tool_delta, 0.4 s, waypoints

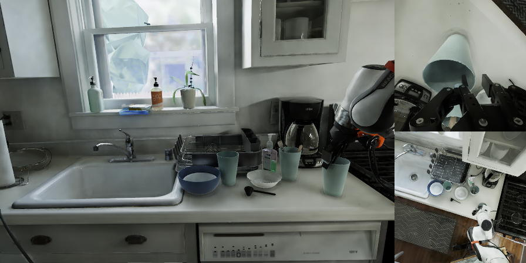R 443 311 796, -10 92 38, -83 13 -54, 32. Camera 439, -1 22 97, 100 4 0

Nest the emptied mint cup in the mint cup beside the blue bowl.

R501501498499501501468
